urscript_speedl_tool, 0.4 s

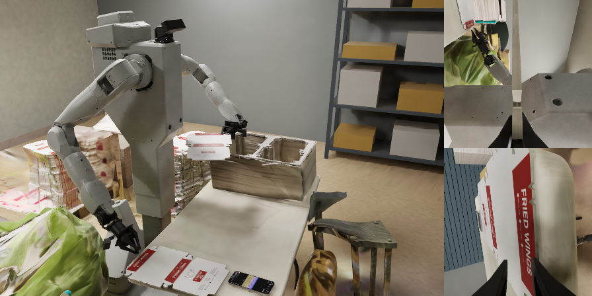R -350 965 1423, 70 43 -57, -35 90 24, 23. L 3 681 2082, -49 1 -87, 0 -100 -1, 6. Camera 997, 0 34 94, 100 0 0

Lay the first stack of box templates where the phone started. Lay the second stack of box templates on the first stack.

speedl(in_tool([-0.002, 0.014, 0.010, 0.00, 0.00, 0.00]), a=5) # right
rq_move(189) # right
speedl(in_tool([0.000, -0.001, 0.000, -0.01, 0.00, 0.00]), a=5) # left
rq_move(255) # left
